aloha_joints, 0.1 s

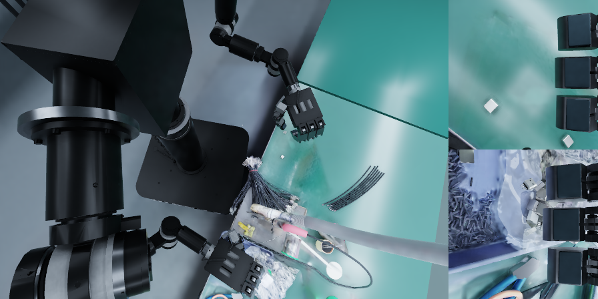R joints 69 -60 -118 -83 86 -74 -67, 352 -437 76, 7 -14 -99, -54 83 -15, 22, tips -113 -68 129, -95 -95 125, -72 -113 126, -50 -132 118. L joints -82 -77 -96 92 -87 -46 -84, 453 89 103, 0 12 -99, 93 -38 -5, 31, tips -112 68 129, -100 102 127, -78 123 128, -54 140 120. Torso joints 42. Base. Camera 253 -316 920, -6 31 -95, 98 19 0
[-1.424, -1.346, -1.679, 1.606, -1.527, -0.805, -1.458, 0.27, -0.112, 0.068, 0.129, -0.100, 0.102, 0.127, -0.078, 0.123, 0.128, -0.054, 0.140, 0.120, 1.213, -1.042, -2.065, -1.449, 1.497, -1.294, -1.167, 0.20, -0.113, -0.068, 0.129, -0.095, -0.095, 0.125, -0.072, -0.113, 0.126, -0.050, -0.132, 0.118, 0.042, 0.000, 0.000, 0.000]

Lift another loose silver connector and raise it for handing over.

[-1.424, -1.346, -1.679, 1.606, -1.527, -0.805, -1.458, 0.27, -0.112, 0.068, 0.129, -0.100, 0.102, 0.127, -0.078, 0.122, 0.128, -0.054, 0.140, 0.120, 1.182, -0.880, -2.141, -1.437, 1.432, -1.236, -0.998, 0.19, -0.113, -0.068, 0.129, -0.095, -0.095, 0.125, -0.072, -0.113, 0.126, -0.050, -0.132, 0.118, 0.042, 0.000, 0.000, 0.000]
